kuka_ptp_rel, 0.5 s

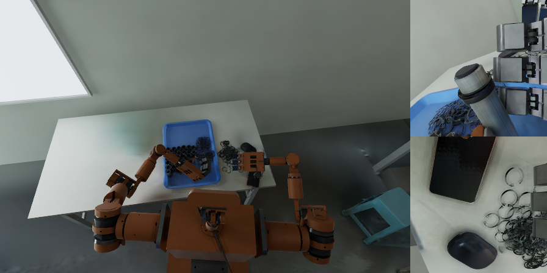R joints 131 -70 -99 -72 -90 -89 87, 478 -253 70, 22 -44 -87, -83 -55 7, 86, tips -130 -42 140, -190 -137 125, -167 -169 125, -141 -194 112. L joints -127 -76 -57 54 -86 -89 6, 541 105 66, 98 -17 -10, -15 -97 20, 26, tips -135 63 125, -126 99 122, -98 121 122, -74 144 110. Camera -166 12 1399, 56 4 -83, 6 -100 0

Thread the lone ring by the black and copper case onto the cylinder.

R: PTP_REL {A1 5.53, A2 -0.06, A3 -1.81, A4 8.16, A5 2.27, A6 -5.30, A7 -4.75}
R: GRIP(85.3)
L: GRIP(25.4)
